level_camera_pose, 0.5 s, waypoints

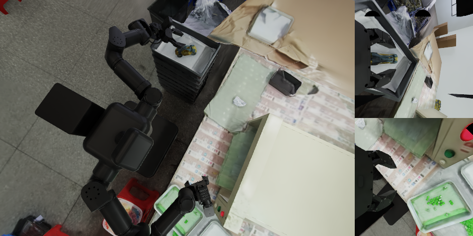R 111 1098 -178, -4 99 14, -96 1 -29, 85. L 44 1071 762, 79 59 14, 18 0 -98, 79. Camera 1249, 0 98 19, 100 0 0
R528775205496599514404501471085 L511768440579559514518500402079

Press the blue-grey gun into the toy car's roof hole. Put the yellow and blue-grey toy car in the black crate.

R528775205497599514404501471086 L511766440580559514517500402080
